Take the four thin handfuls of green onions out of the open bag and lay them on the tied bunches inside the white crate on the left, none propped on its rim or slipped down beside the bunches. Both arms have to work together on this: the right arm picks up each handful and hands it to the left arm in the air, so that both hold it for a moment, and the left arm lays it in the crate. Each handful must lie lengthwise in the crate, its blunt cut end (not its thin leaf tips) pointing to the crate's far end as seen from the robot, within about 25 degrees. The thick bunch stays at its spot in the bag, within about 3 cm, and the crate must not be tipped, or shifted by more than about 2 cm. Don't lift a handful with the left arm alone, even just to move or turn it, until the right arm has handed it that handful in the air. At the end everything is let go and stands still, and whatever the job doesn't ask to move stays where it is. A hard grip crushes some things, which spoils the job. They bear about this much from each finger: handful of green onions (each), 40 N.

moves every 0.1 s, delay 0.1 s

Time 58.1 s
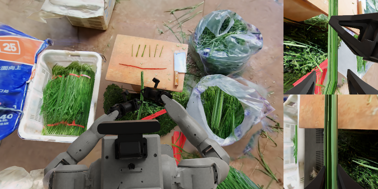C571 R498824370437564544570571497016e594788257 L496822349563562547571430497043e391790240

L507505506
L506503503
L505503502
L504504503
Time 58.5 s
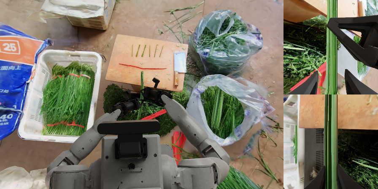C571 R498824370437564544570571497016e594788257 L498823351563562547571430497038e394791242

L505505504
L506505504
L506504503
L504501501501501499495
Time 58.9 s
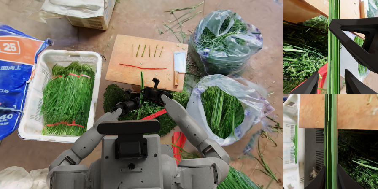C571 R498824370437564544570571497016e594788257 L499826353563562547571430498038e396791243

L502499500501501499495
L500500499500500500492
L500501500500500500492
L501500499500500500492
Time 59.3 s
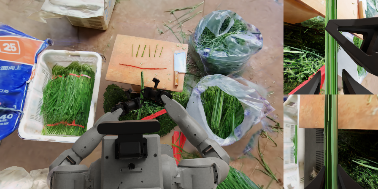C571 R498824370437564544570571497016e594788257 L500825353564561547571429496028e396792244

L500501499500500500492
L500500499500500500492
L500500500500500500492
L501500500500500500492
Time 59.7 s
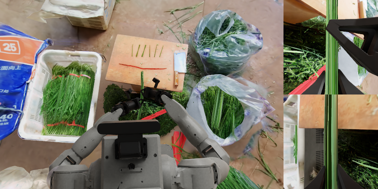C571 R498824370437564544570571497016e594788257 L500825353563561547571429497017e396792244

L501500500500500500493
L500500500500500500495
L500500500500500500495
L500500500500500500506
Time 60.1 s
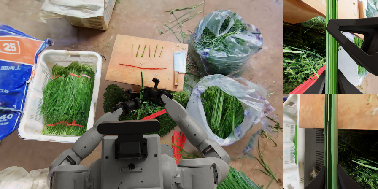C571 R498825370437564544571571497016e594788257 L500826353563561547571429497016e396792244

hold
hold
hold
R500500500500500500529
